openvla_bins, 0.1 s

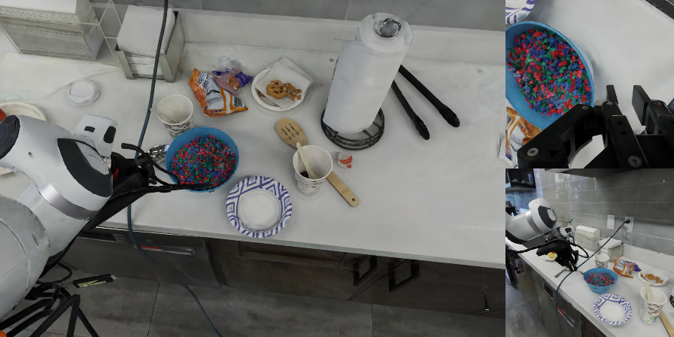R -230 30 848, 34 21 92, -83 52 19, 22. Camera 873, -1 -46 -89

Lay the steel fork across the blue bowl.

118 123 131 126 125 134 63
